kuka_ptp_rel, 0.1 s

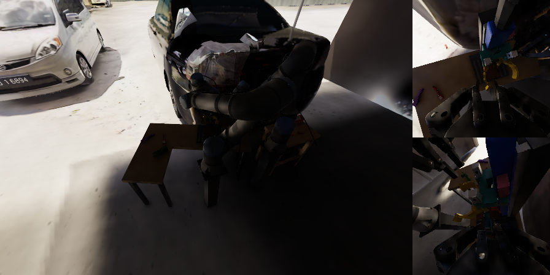R joints -51 -99 -138 -6 122 -16, 364 48 698, -3 65 -76, 88 -35 -33, 16. L joints -69 -65 -135 -64 78 58, 360 189 772, 17 -16 -97, -63 -78 1, 35. Camera -509 482 1448, 66 -24 -71, -35 -94 0

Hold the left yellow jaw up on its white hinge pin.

R: GRIP(4.6)
L: GRIP(34.5)
